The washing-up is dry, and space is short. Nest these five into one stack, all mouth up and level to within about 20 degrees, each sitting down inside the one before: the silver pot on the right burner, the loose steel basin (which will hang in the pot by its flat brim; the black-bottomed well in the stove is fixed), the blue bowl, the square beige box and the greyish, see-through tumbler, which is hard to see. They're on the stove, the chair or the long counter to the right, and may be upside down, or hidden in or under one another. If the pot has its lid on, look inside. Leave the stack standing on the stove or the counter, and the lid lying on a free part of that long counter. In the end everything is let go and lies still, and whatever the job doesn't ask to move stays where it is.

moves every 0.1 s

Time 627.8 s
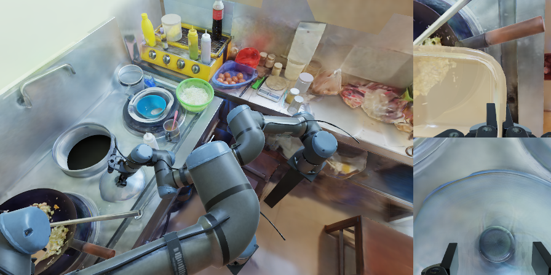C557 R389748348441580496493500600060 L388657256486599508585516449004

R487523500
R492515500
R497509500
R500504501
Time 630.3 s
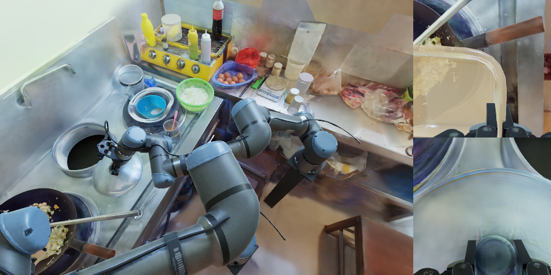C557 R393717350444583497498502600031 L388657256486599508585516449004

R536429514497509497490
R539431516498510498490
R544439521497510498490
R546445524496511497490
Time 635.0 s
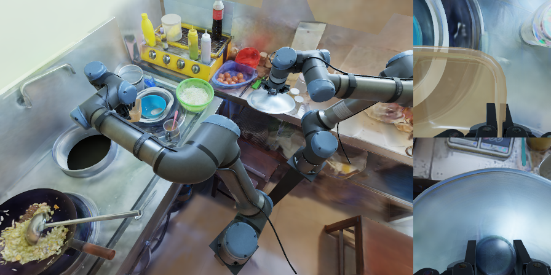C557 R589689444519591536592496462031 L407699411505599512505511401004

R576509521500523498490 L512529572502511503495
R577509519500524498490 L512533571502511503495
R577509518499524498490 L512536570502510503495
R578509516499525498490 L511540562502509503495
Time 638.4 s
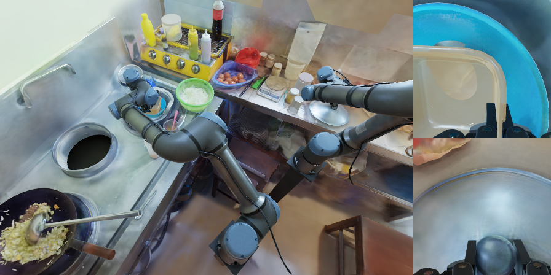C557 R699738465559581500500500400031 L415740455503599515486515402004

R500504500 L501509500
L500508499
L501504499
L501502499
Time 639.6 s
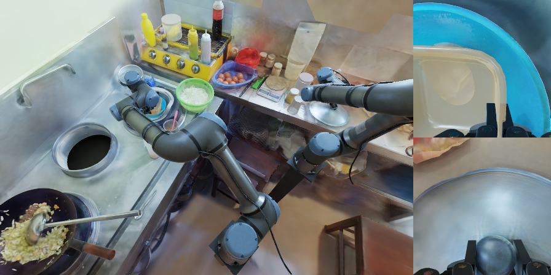C557 R699739465559581500500500400034 L415743454502599515486515402009

R499499500500500500530 L499492499500500500510
R500500500500500500523 L499486499
R498494501500500500510 L500477497
R496488501 L500470496
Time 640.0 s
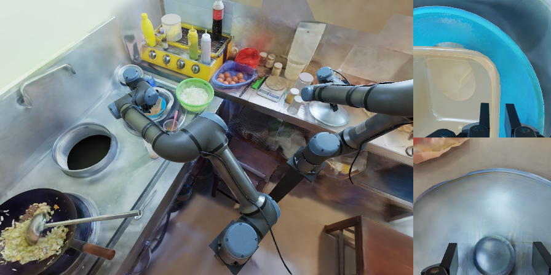C557 R699738465559581500500500400061 L415737454503599515486515402014

R491475501 L501456494
R487467501500501501500 L503450493
R472457505500505502500 L505450493
R460454509501510504500 L506455494
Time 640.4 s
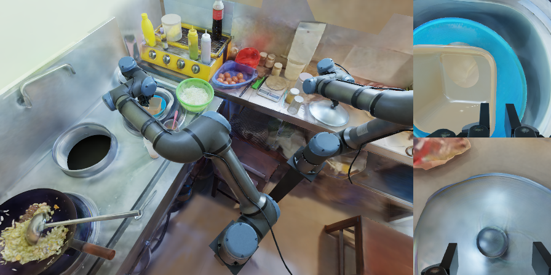C557 R692726466557582498496500400061 L416720451503599515486515402014

R445456513501515504500 L505466496
R440461514501518505500 L504472497
R435467515501521504500 L502485499
R434470515501522504500 L501493500
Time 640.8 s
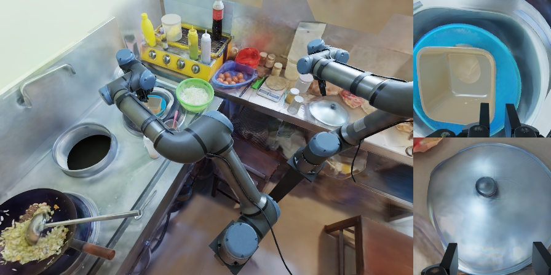C557 R670712471551585486473500404061 L417712450503599515486515402014

R432474514501523502500
R431475514500524502500
R434481512500524501500
R437485511500523501500
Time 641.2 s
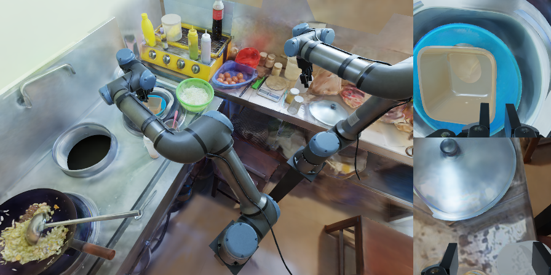C557 R645703476542586472445500416061 L417712450503599515486515402014

R447498505501521500500
R456507502501519500500
R477517496500513500500
R491520494500507501500
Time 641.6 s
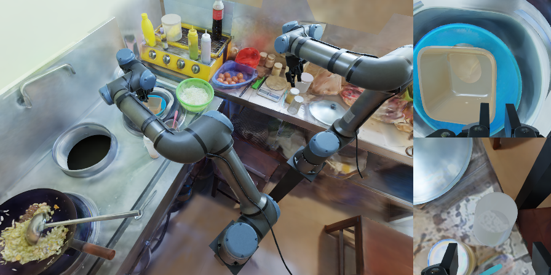C557 R631706476535587465429500430061 L418712450503599515486515402014

R501514494
R501505497
hold
hold
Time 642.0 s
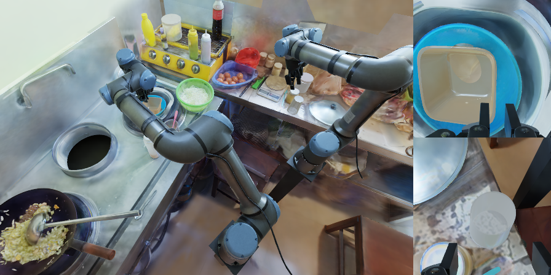C557 R631709475534587464428500431061 L418712450503599515486515402014

R504509495500500500516
R508520490500500500516
R512531484500500500515
R514534483
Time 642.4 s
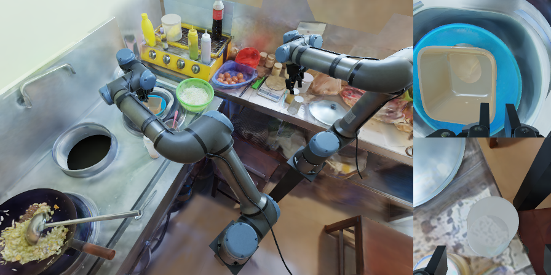C557 R634716471534587464428500431077 L418712450503599515486515402014

R514535483
R514534485
R511528488
R510522491
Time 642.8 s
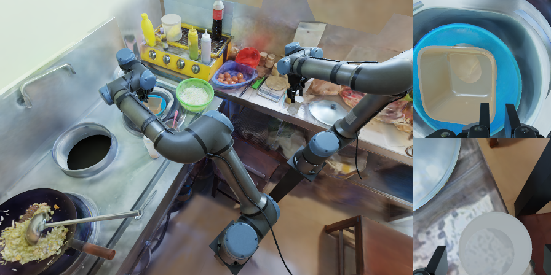C557 R638728466534587464428500431076 L418712450503599515486515402014

R505511495
R503504498
hold
hold
hold
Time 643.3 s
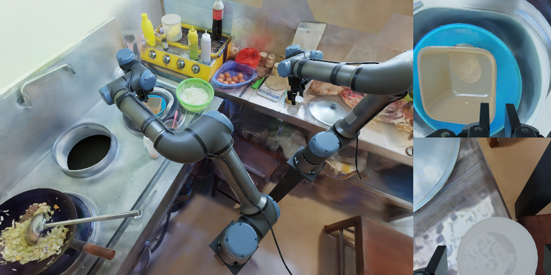C557 R639730466534587464428500431076 L418712450503599515486515402014

R500500500500500499460 L515496499500499495540
R500500500500500499460 L529493499501498490540
R500500500500500500460 L553487498501496482540
R500500500500500500460 L565484498500494477540
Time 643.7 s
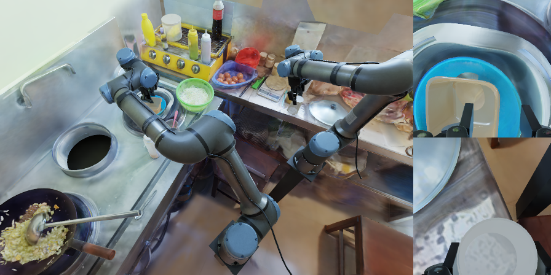C557 R640730465535587464428500431057 L430708450517597516492518402045

R499488500500500500460 L577480498499493473540
R499477500500500500460 L580479499498493472536
R496455500500499502460 L582477499498493471524
R493443499500498504490 L581477499497493471511
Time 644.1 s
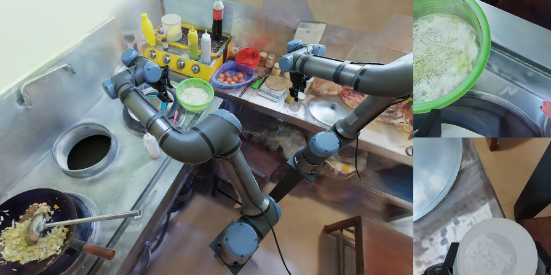C557 R639719465534587464428499430057 L460701449549585517507515401087

R469441497503494515490 L581477500497493470500
R449450495505490525490 L581477500496493471500
R430465494508486533490 L578477501495493471500
R425474495508485535490 L575477501495494473500
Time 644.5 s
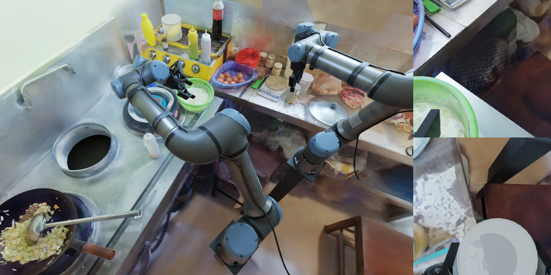C557 R624703464513595471438486423057 L486693449573566519519507402087

R421484495508484536490 L564480502495495476500
R421487495507484535490 L556482501496495479500
R420490495508484535490 L541487501496496484500
R419491495508483535490 L533490500497497488500
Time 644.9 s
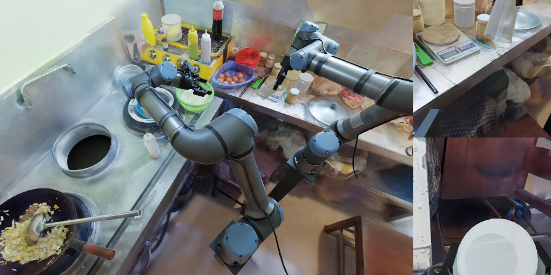C557 R590697462469593481469471409057 L509686450588543521526494404087

R419491495507482535490 L517495501499499494500
R420491494507482534490 L507498500
R426492494506483532490
R432493493506484529490
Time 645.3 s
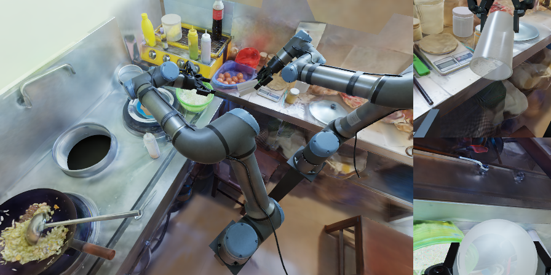C557 R562694460437574478503473404057 L512685450589540521526492404087

R444495494505486524490
R452496494505488520490
R466497496503491515490
R474498496503492512490
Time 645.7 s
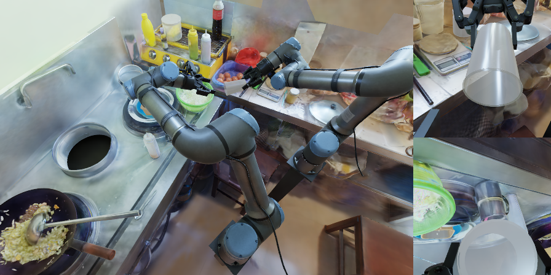C557 R545692458424558471523482404057 L512685450589540521526492404087

R487499498501496506490
R494500499
hold
hold
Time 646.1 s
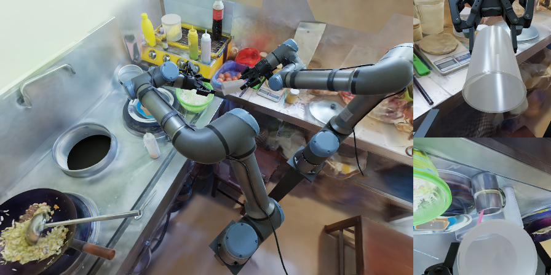C557 R543692458423556470526483405057 L512685450589540521526492404087

hold
L510503502
L519505504499501501500
L529508507
L532508507500502502500
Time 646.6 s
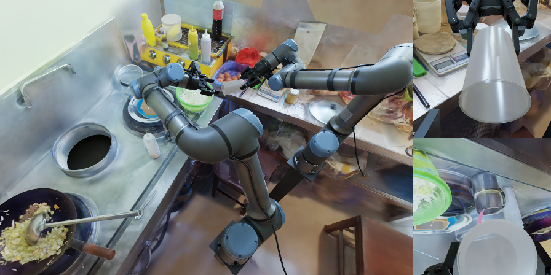C557 R543692458423556470526483405057 L519688452589541520525492404087

L532511507
L531510506
L524509505
L519506504
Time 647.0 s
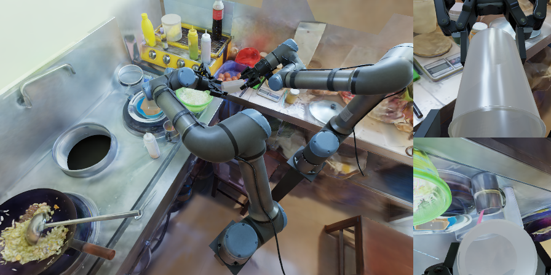C557 R543692458423556470526483405057 L528691454589541519524492403087

L510503502
L505500501
L501498500
hold
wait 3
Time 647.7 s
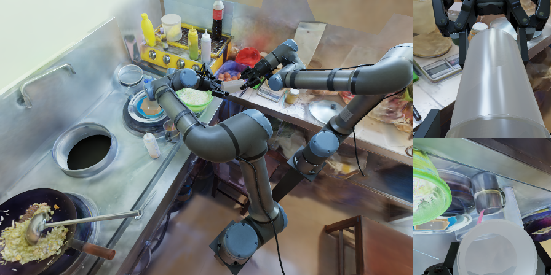C557 R543692458423556470526483405057 L530692454589541519524492403087

hold
hold
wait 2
L500500500500500500460
L501501500500500500460
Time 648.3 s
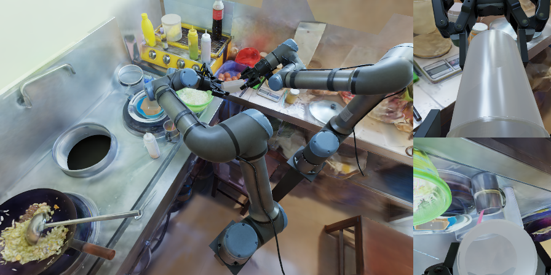C557 R543692458423556470526483405057 L530692454589541519524492403079

L501501500500500500460
L500501500500500500460
L500500500500500500460
L500500500500500500460
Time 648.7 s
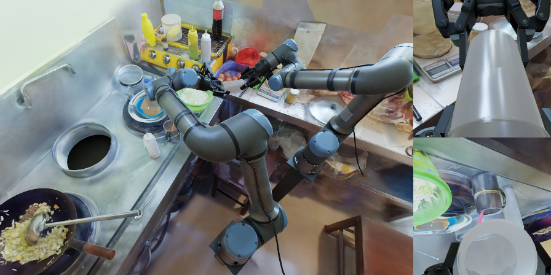C557 R543692458423556470526483405057 L530692454589541519525493403067

L500500500500500500460
hold
R500500499500500500520
R501500500500500500520
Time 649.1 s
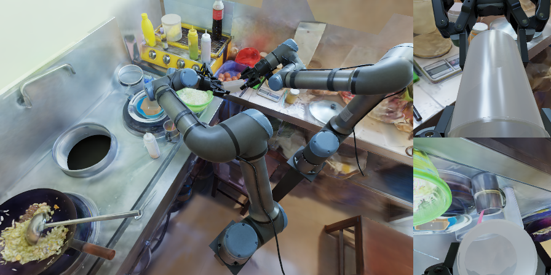C557 R543692458423556470526483405059 L530692454589541519525493403067

R501500500500500500520
R501500500500500500515
R505496502 L489499497
R510492504 L477498494
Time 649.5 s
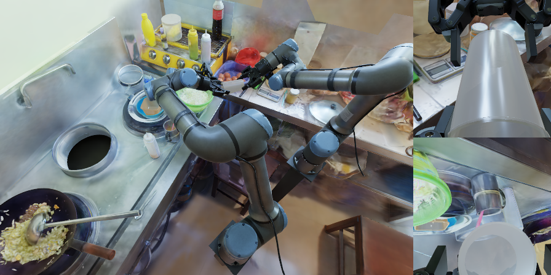C557 R544691458423556469526483405077 L529691454589541519525493403067

R520485508 L455498491500501504490
R526481510 L441500490500502508490
R537476513501500500500 L426501494502504519490
R543475515501500499500 L421503498503506526490
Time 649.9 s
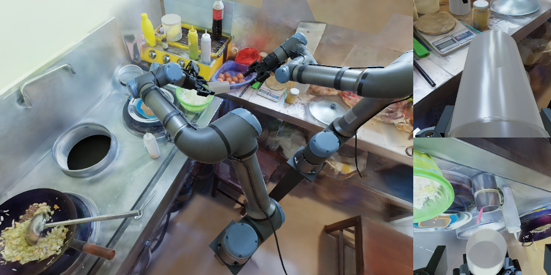C557 R554684462423556470526483405077 L507690451582554517522498402067

R545478514 L419505505503507534490
R542483512 L419506507502507537490
R533489508 L421507510501507539490
R527491506500500502500 L422507511501506539490
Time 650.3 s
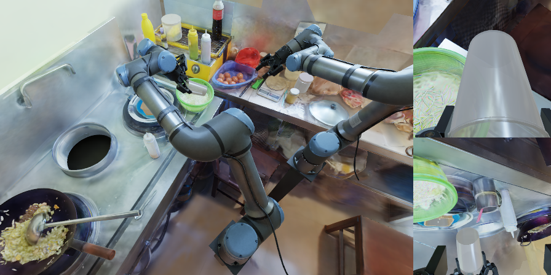C557 R568679466423557470525484405077 L477691454549586513511509401067

R514495503 L424508514500506539490
R506497502 L424508515499506539490
L424510517497506539490
L423511517497505539490
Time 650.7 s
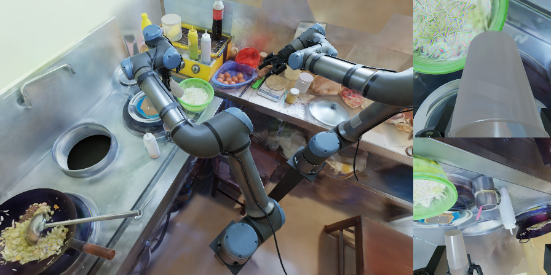C557 R571678467423556470526484405077 L449693459502599510498510401067

L423516518496505538490
L424521519495504538490
L436536516494503530490
L448546512495502523490
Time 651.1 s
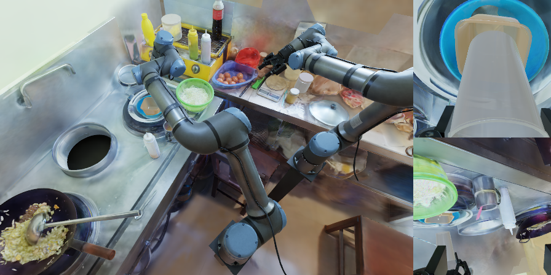C557 R571678467423556470526484405077 L423701466459591506490502401067

L467552506497501510490
L480551503499501504490
L490542501
L492535500
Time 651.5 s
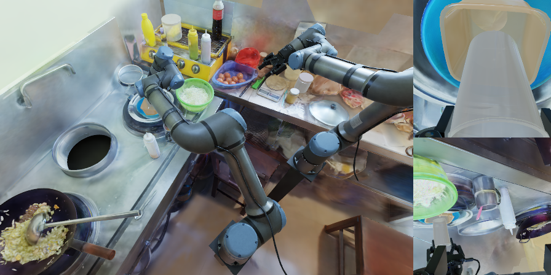C557 R571678467423556470526484405077 L416716467453588506489501401067

L495520500
L497512499
L499505499
L499505499
L499505499
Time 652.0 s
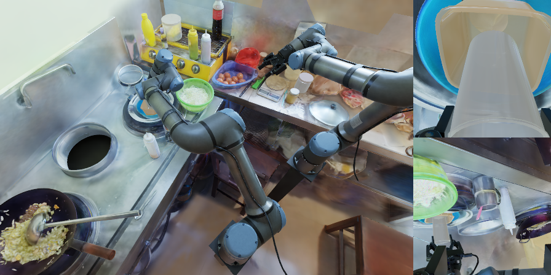C557 R571678467423556470526484405077 L415719467454588506489500401067

L499504499
L500502500
hold
hold
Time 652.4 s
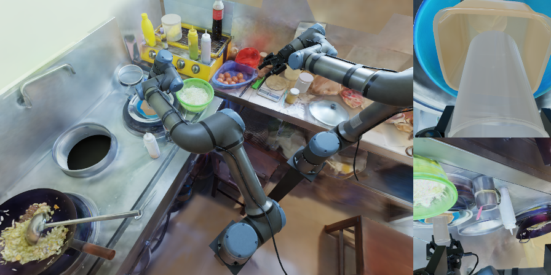C557 R571678467423556470526484405077 L415720467454589505489500401067

hold
hold
L500509500
L500518499
L500527499
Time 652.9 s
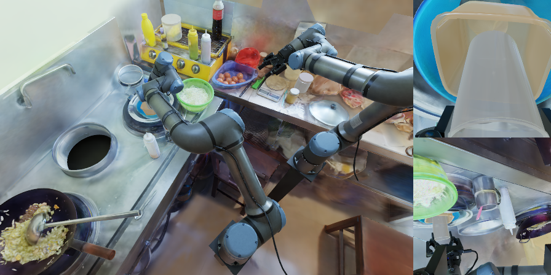C557 R571678467423556470526484405077 L415723467454588505489500401067

L500528499
L500522500
L500516500
L500510500
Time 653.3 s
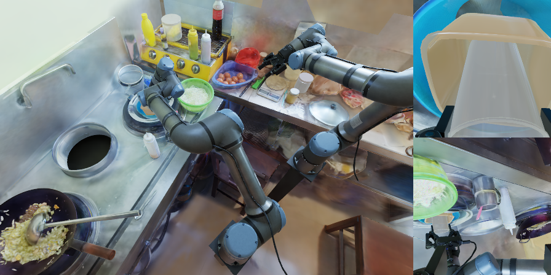C557 R571678467423556470526484405077 L415731467454588505489500401067

L500509499
L500505499
L500503499
L501503499
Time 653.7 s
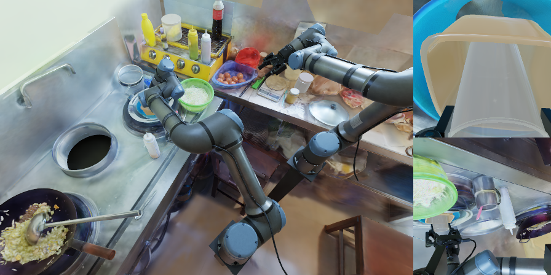C557 R571678467423556470526484405077 L415732467453588506489501401067

L501503499
L501503499
L500503499
L500503499
L501503499
L501502499499500500520
L501502499499500500520
L501502499499500500520
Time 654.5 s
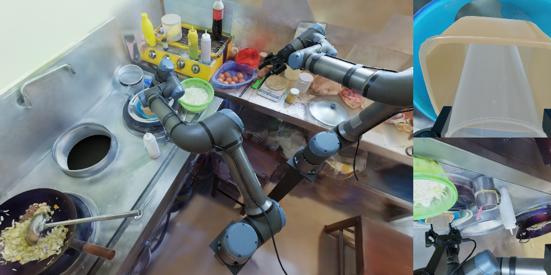C557 R571678467423556470526484405077 L415733467453588505489500401078

L500501500500500500516
L503494499
L507488499
L514472498
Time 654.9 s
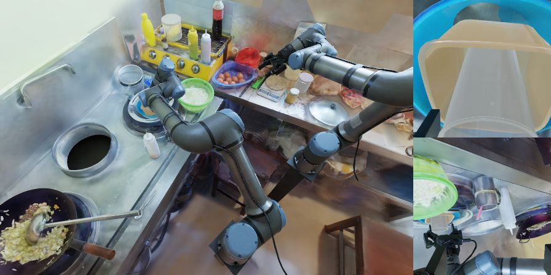C557 R571678467423556470526484405077 L416732466454588505489499401087

L519459499
L525445497
L529438497
L527438497
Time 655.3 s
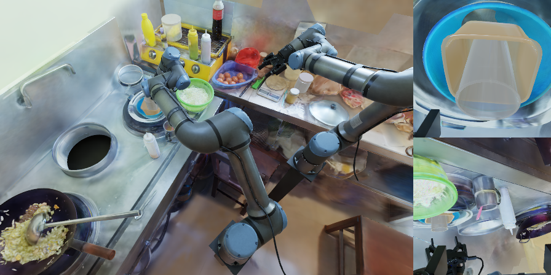C557 R571678467423556470526484405077 L424716466454589505489499401087

L524445498
L517457498
L514464499
L507479499
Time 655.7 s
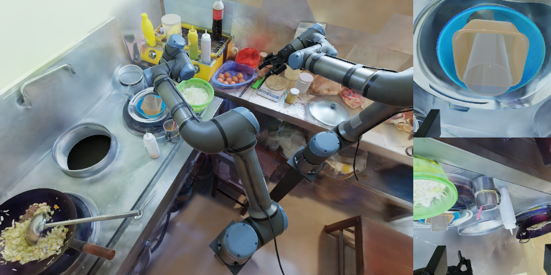C557 R571678467423556470526484405077 L431700465454589505489499401087

L504488500
L500495499
L500495499
L500495499
L500495500
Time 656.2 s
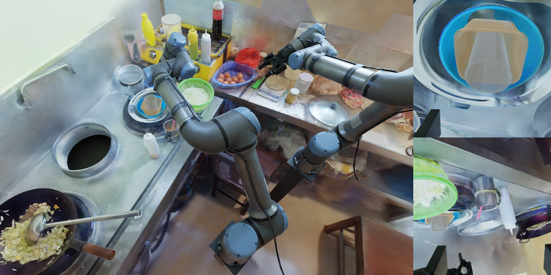C557 R571678467423556470526484405077 L432698465454588505489500401087

L500497500
hold
hold
hold
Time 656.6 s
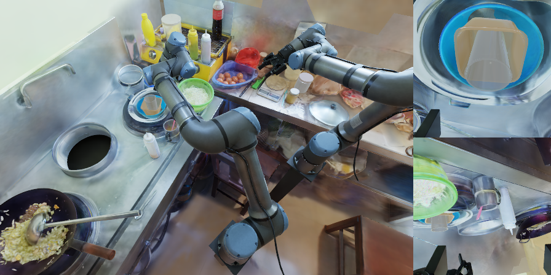C557 R571678467423556470526484405077 L432697465453588505489500401087

hold
hold
hold
hold
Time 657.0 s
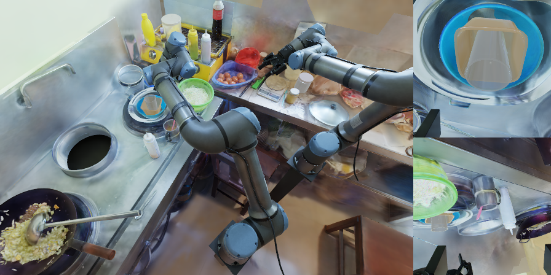C557 R571678467423556470526484405077 L432697465453588505489500401087

hold
hold
hold
hold
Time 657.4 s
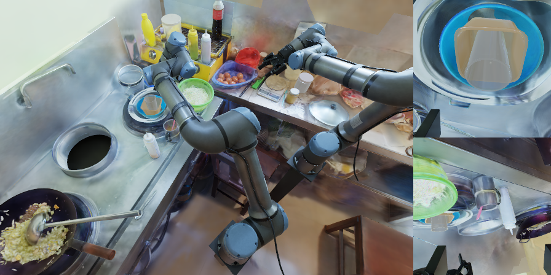C557 R571678467423556470526484405077 L432697465453588505489500401087

hold
hold
hold
hold
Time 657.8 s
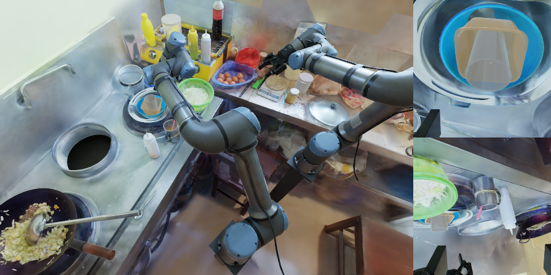C557 R571678467423556470526484405077 L432697465453588505489500401087

done
